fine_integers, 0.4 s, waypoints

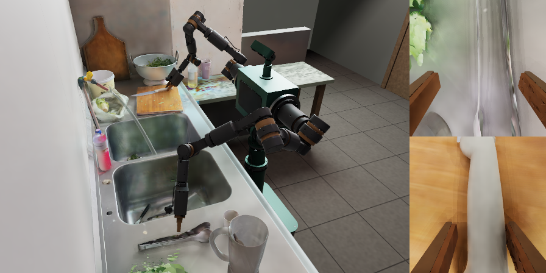R 354 -722 326, 64 1 -76, 3 -100 1, 32. L 622 511 363, 25 46 -85, -22 -83 -52, 55. Camera 787 1241 1271, -28 -77 -57, -94 34 0
35429,-72204,32572,-29488,-454,-10768,3196,62224,51144,36344,-25820,3752,-2512,5523

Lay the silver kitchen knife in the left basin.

35472,-71629,33643,-29453,-478,-10808,0,62301,51194,36387,-25806,3690,-2619,5610
